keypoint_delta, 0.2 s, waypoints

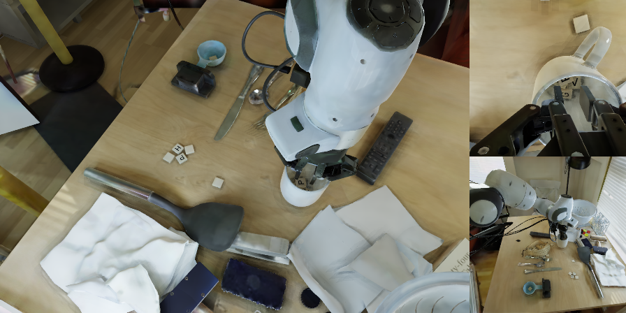R 129 523 243, 0 100 1, 93 1 -36, 25. Camera 596, 0 88 47, 100 0 0

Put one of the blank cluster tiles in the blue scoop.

R500490500504499499495499500
